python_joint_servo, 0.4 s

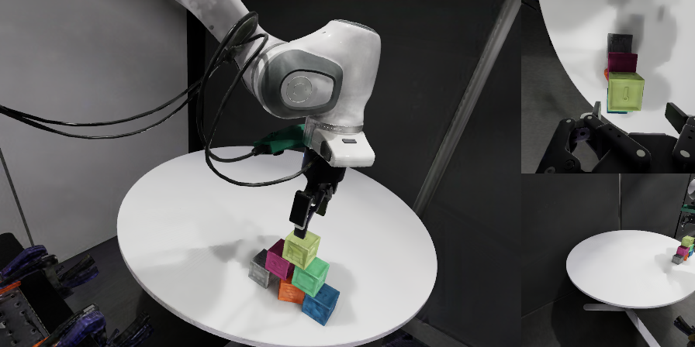R joints -16 23 -18 -110 11 132 49, 532 -338 192, 2 1 -100, 100 3 2, 88. Camera 105 -494 517, 74 50 -45, 60 -79 11
arm.servo_j([-0.276, 0.397, -0.320, -1.913, 0.184, 2.301, 0.857])
arm.gripper.move(0.088)

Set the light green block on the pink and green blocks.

arm.servo_j([-0.257, 0.351, -0.337, -1.902, 0.135, 2.232, 0.904])
